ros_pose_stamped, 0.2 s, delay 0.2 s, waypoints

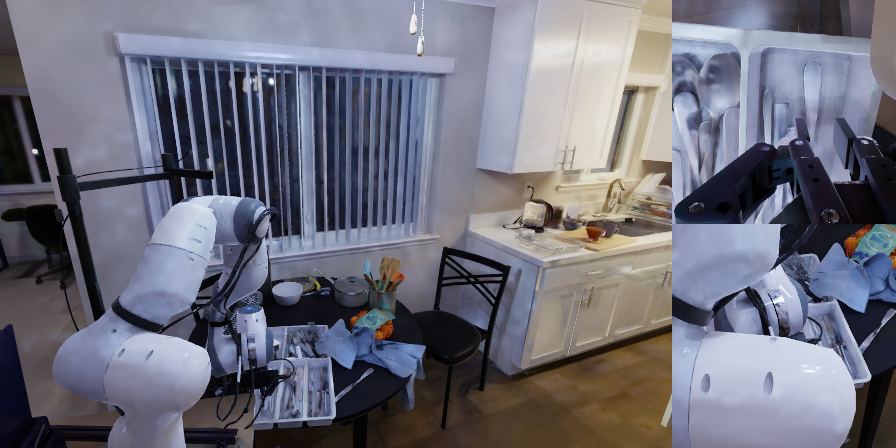R 154 387 57, 0 0 -100, -100 4 0, 25. Camera 238 -502 926, 18 94 -29, 98 -19 0
pose: {position: {x: 0.1545, y: 0.3875, z: 0.0573}, orientation: {x: -0.693, y: 0.721, z: -0.003, w: 0.000}}
gripper: {position: 0.0248}

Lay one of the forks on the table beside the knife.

pose: {position: {x: 0.1544, y: 0.3888, z: 0.0335}, orientation: {x: -0.694, y: 0.720, z: -0.004, w: -0.001}}
gripper: {position: 0.0240}
